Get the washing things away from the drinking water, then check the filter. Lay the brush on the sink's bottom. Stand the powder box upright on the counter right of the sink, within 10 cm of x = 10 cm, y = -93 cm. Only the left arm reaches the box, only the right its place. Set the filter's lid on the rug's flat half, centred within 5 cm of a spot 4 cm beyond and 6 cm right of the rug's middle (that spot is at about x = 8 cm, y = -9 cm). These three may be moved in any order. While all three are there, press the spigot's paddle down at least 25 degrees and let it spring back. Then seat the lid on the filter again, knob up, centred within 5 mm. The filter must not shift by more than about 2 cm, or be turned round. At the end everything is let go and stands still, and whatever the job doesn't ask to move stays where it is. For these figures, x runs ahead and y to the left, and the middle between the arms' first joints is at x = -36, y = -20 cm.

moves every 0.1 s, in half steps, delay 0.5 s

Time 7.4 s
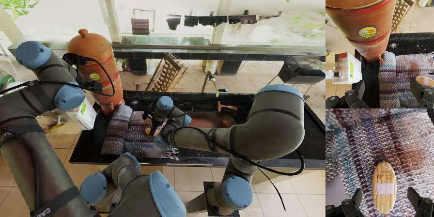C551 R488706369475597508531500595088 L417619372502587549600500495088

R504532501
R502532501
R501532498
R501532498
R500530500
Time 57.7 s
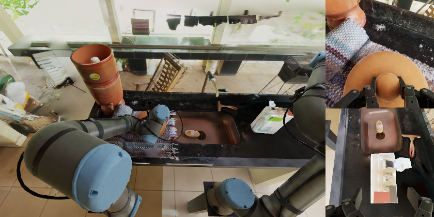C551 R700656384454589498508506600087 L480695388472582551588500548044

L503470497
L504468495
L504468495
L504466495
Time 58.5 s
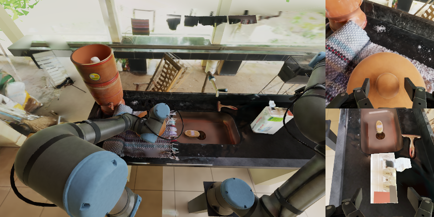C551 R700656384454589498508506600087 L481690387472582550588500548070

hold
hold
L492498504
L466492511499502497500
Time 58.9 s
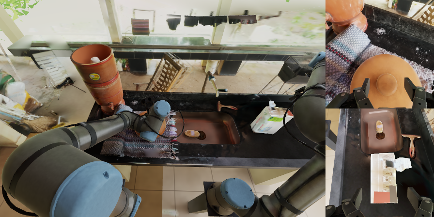C551 R700656384454589498508506600087 L481686386472582550588500548070

L431486522
L396476531498504495500
L372470533
L351464530501506496500
L343460523505506498500
L340458516508508501500
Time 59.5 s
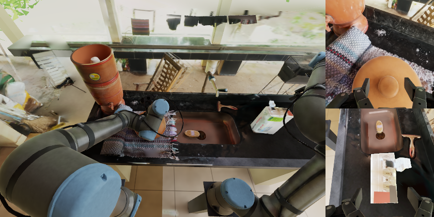C551 R700656384454589498508506600087 L478684387473582550588500548070

L347456506509508505500
L359458497510508508500
L383462490510506508500
L410470490510504508500
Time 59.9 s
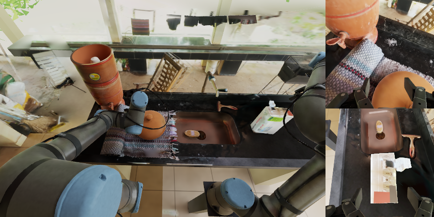C551 R700656384454589498508506600087 L454679393476583550589498545070

L444482491506502506500
L474492495
L494498500
hold
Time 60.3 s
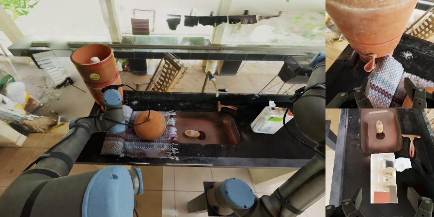C551 R700656384454589498508506600087 L427671394477580556591498541070

hold
hold
hold
L499504504500500500476
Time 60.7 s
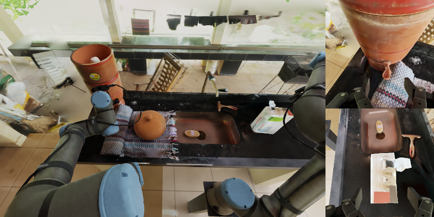C551 R700656384454589498508506600087 L418668393475577559592500540070

L497510509500500500476
L495516513500500500460
L497516514500500500468
L497518514500500500460
L497518514500500500468
L497512509500500500478
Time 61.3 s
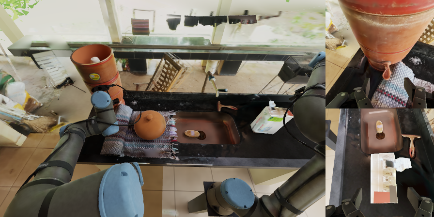C551 R700656384454589498508506600087 L417669393475577559592500540062

L498512506500500500493
L499512504
L498514506
L499514504
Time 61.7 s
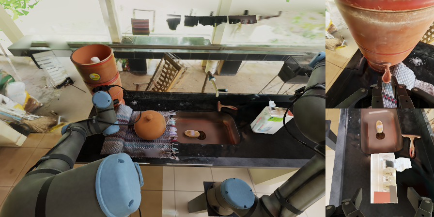C551 R700656384454589498508506600087 L417672396475577559592500540007

L499514502
L499514502
L501510503
L501510503
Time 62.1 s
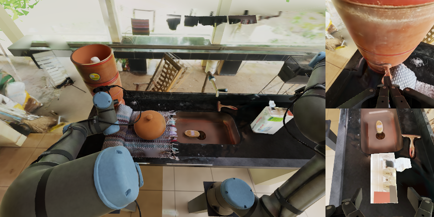C551 R700656384454589498508506600087 L416674397475577559592500540000

L500510500
L500512500
L501510498
L501508498
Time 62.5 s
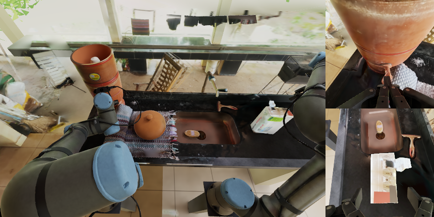C551 R700656384454589498508506600087 L416675398475577559592500540000

L501508498
L500508500
L500508500
L501508498
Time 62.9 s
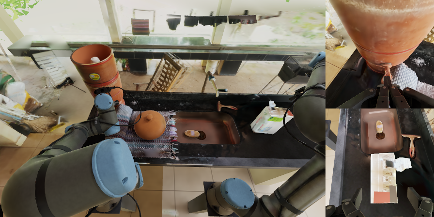C551 R700656384454589498508506600087 L416677398475577559592500540000

L501508498
L501508498
L501508498
L501508498
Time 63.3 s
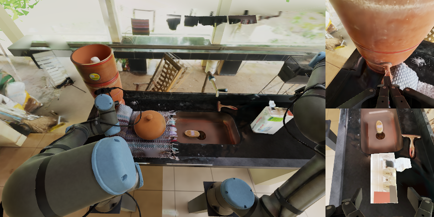C551 R700656384454589498508506600087 L416678398475576559592500540000

L501508498
L501508498
L501508498
L501508498
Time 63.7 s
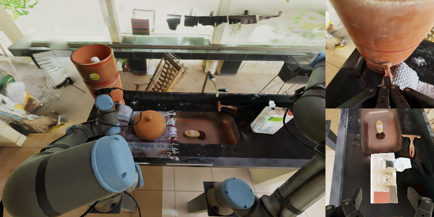C551 R700656384454589498508506600087 L416679398475576559592500540000

L500506500
L501504498
hold
hold
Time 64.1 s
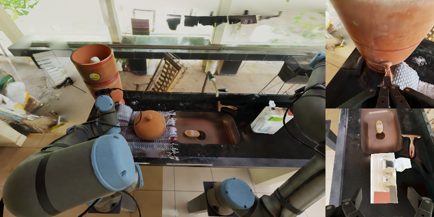C551 R700656384454589498508506600087 L416680398475576559592500540000

hold
L501494498
L501484498
L500474500
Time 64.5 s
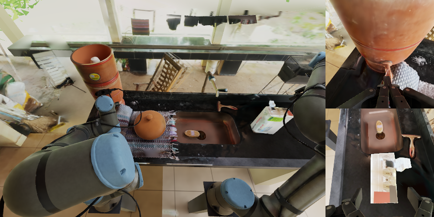C551 R700656384454589498508506600087 L416680398475577559592500540000

L500472500
L501472496500500500525
L503474492500500500525
L503474492500500500540
L503474492500500500535
L503474491500500500540
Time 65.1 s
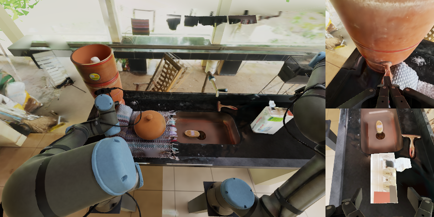C551 R700656384454589498508506600087 L416677398475577559592500540000

L503474491500500500532
L502484494500500500522
L500492500502500501509
hold
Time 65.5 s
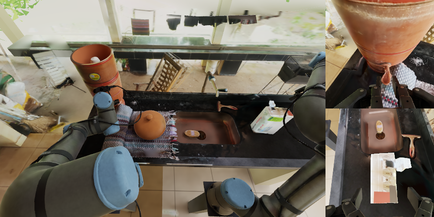C551 R700656384454589498508506600087 L417673396475577559592500540038

hold
hold
hold
L508502501498500499500
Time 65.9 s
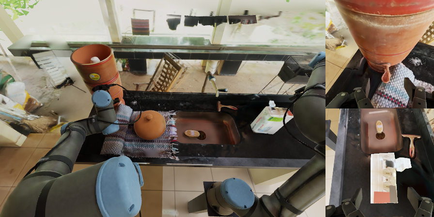C551 R700656384454589498508506600087 L417670395475577559592500540070

L533510503497498497500
L571520504494496494500
L605532503491494490500
L632536498489494490500
L652540490490494492500
L662540479491492497500
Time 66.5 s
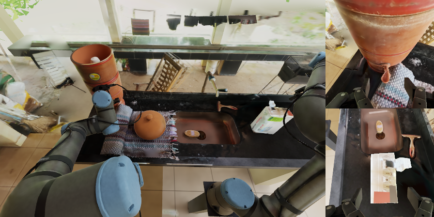C551 R700656384454589498508506600087 L418670395475577559592500540070

L664540467494492500500
L659534458495494502500
L646528454499496504500
L622520454501496504500
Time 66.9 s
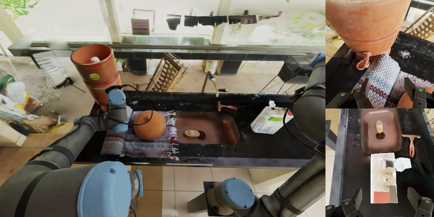C551 R700656384454589498508506600087 L438675395477581554590497543070

L593516459503496503500
L559510472
L526504488
L507500498
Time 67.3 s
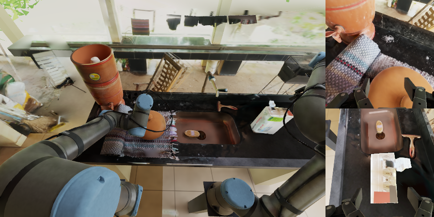C551 R700656384454589498508506600087 L470683388475583549588499547070

hold
hold
hold
hold
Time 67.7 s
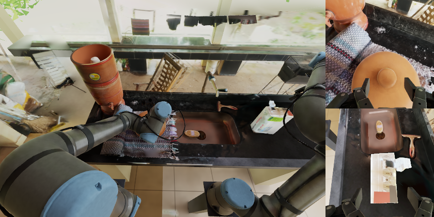C551 R700656384454589498508506600087 L483685383473582550587500549070

L497508503
L495518507501500503500
L492524510
L492526512
L492524512
L493526513
L495516509
L495516507
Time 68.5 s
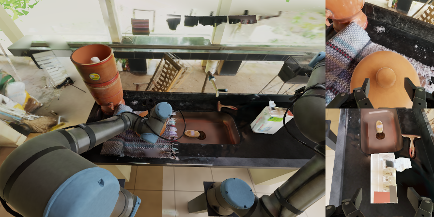C551 R700656384454589498508506600087 L483687383472582550587500549070

L495514509
L495516509
L495514509
L495514509
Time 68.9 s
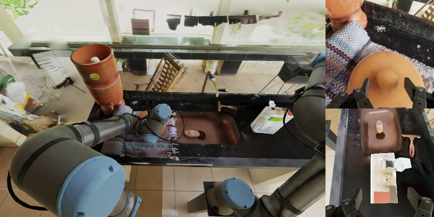C551 R700656384454589498508506600087 L482691385472582550587501549070

L495512507
L497506503500502500460
L498502499500502500460
L498500499500500500460
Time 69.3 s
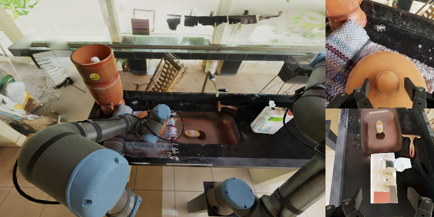C551 R700656384454589498508506600087 L481694387472582550587501549070

L499498502501500498460
L499498502500500500460
L499498502500500500460
L500498500500500500460
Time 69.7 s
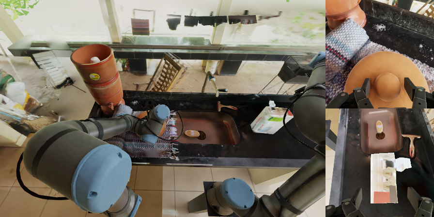C551 R700656384454589498508506600087 L480695388472582550588501548062

hold
hold
hold
hold
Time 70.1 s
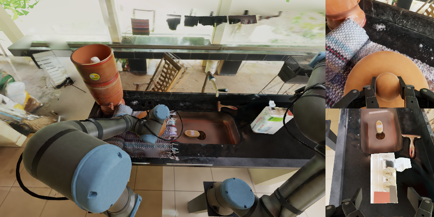C551 R700656384454589498508506600087 L480695388472582550588501548044

L499492502
L499482502
L499474502
L500474500
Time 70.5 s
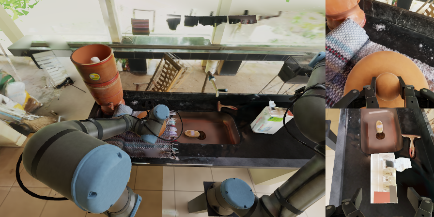C551 R700656384454589498508506600087 L480695388472582550588501548044

L500476500
L500476500
L500484500
L500492500
hold
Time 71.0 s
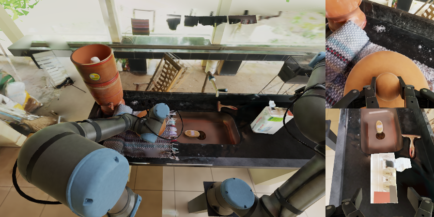C551 R700656384454589498508506600087 L480692388472582550588501548044

hold
L502492507
L502472524
L504442548
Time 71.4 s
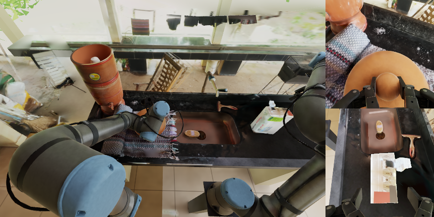C551 R700656384454589498508506600087 L480689388472582550588501548044

L501408570
L498376584
L490344590
L482318587500502500490
L471296577
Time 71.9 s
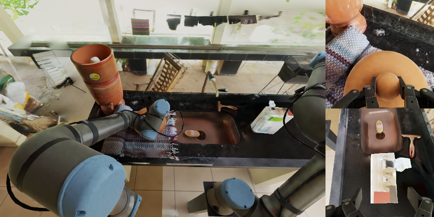C551 R700656384454589498508506600087 L480684391472582550588501548044

L460280560500504500490
L453270538
L446272515
L443276493
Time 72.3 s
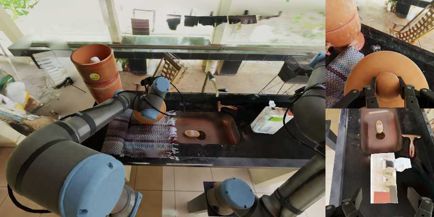C551 R700656384454589498508506600087 L479658407472582550588501548044

L440292471500502500490
L444312455
L451342447
L461370448502502501490
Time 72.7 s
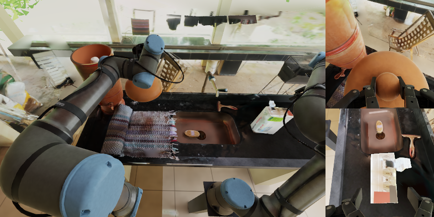C551 R700656384454589498508506600087 L472622415473582550589501546044

L471406456
L483444471
L492476487
L499494497
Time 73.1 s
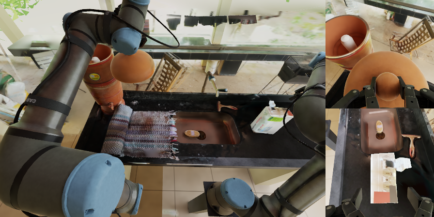C551 R700656384454589498508506600087 L460582409473582551589501546044

hold
hold
hold
L495502509498502499490
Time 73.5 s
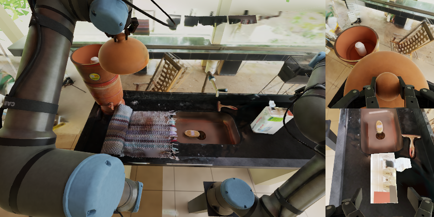C551 R700656384454589498508506600087 L456569403473581551589501545044

L477506528496506499490
L454512554494510498490
L425516580495516496490
L400516596495520496490
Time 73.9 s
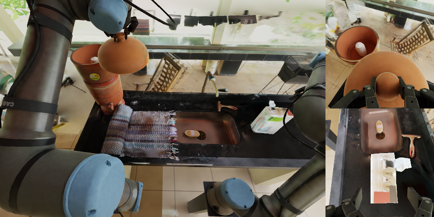C551 R700656384454589498508506600087 L456569403473581551589501545044

L374514604497522497490
L358512603501524498490
L346510594504524499490
L346506582506524502490
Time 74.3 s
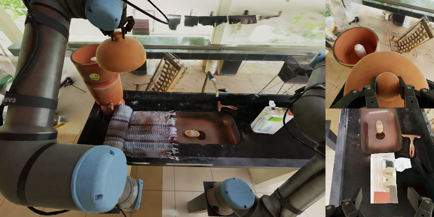C551 R700656384454589498508506600087 L449570410477583550592501540044

L358502565508520503490
L384500546508516503490
L425500527506510502490
L466500511
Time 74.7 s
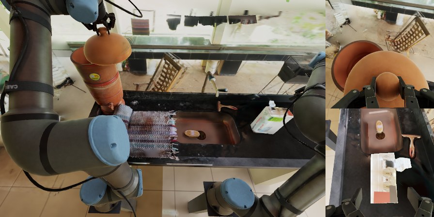C551 R700656384454589498508506600087 L425573428486584552597500525044

L494498506
hold
hold
hold
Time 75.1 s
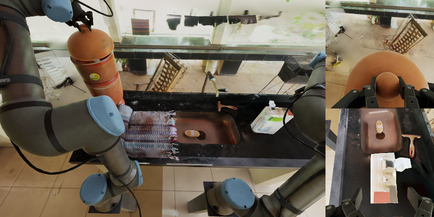C551 R700656384454589498508506600087 L404574437490582556599501516044

hold
L501506503
L502512501
L500516500
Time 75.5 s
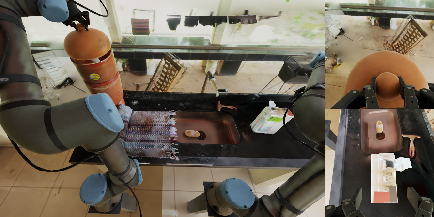C551 R700656384454589498508506600087 L401573438491582557599501514044

L501506498
L500504500
L501506498
L501508498
L501508498
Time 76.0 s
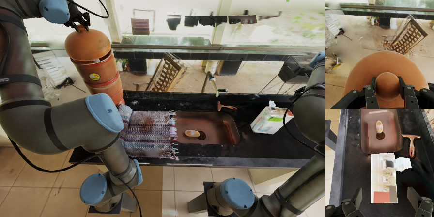C551 R700656384454589498508506600087 L401575438491582557599501514044

L500506500
hold
L501502498
L501502498
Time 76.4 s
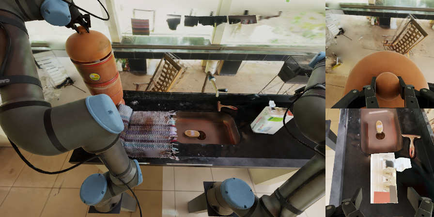C551 R700656384454589498508506600087 L401577438491582557599501514044

L501504498
L501504498
L501504498
L501502498
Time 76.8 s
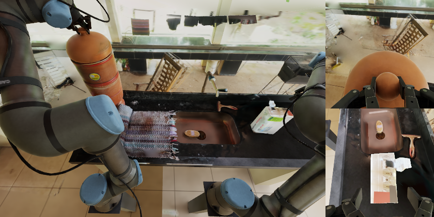C551 R700656384454589498508506600087 L401578438491582557599501514044

hold
L500502500
L500502500
L501504498
